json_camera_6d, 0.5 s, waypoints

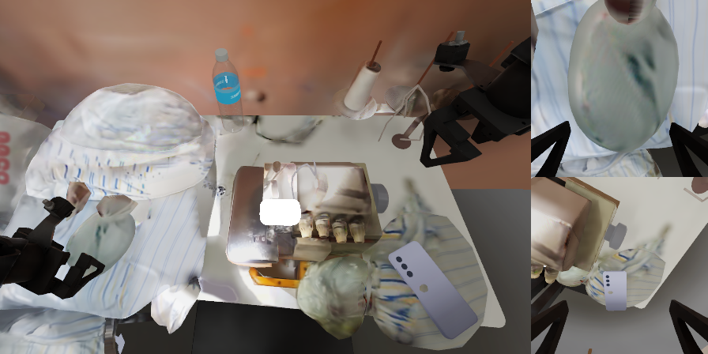R 274 -43 340, -1 48 88, 91 -36 21, 99. L -361 158 452, 10 29 95, 94 30 -19, 99. Base. Camera 577, 0 -49 -87
{"right": {"position": [0.274, -0.043, 0.340], "rotation": [-0.415, -0.799, 0.435, 0.910, -0.361, 0.205], "gripper": 0.099}, "left": {"position": [-0.361, 0.158, 0.452], "rotation": [0.339, -0.910, 0.239, 0.936, 0.300, -0.186], "gripper": 0.099}, "base": [0.000, 0.000, 0.000]}

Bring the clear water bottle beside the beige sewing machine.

{"right": {"position": [0.220, -0.098, 0.344], "rotation": [-0.387, -0.809, 0.443, 0.922, -0.338, 0.189], "gripper": 0.100}, "left": {"position": [-0.351, 0.112, 0.392], "rotation": [0.319, -0.937, 0.141, 0.941, 0.295, -0.164], "gripper": 0.100}, "base": [0.000, 0.000, 0.000]}
